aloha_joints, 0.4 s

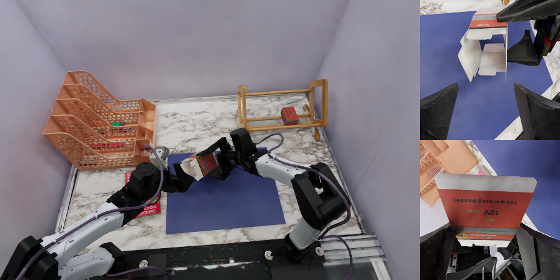R joints 26 95 53 -1 -29 89, 318 -18 123, 35 73 -59, -60 -31 -74, 83. L joints -39 65 31 8 4 -33, 259 67 142, 66 -61 -43, -38 -77 51, 79. Camera -127 -18 934, 56 -2 -83, -7 -100 -2
[-0.684, 1.129, 0.548, 0.147, 0.070, -0.571, 0.90, 0.461, 1.654, 0.919, -0.009, -0.514, 1.558, 0.94]

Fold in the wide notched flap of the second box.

[-0.678, 1.106, 0.586, 0.158, 0.080, -0.585, 0.91, 0.458, 1.623, 0.897, 0.044, -0.531, 1.575, 0.79]
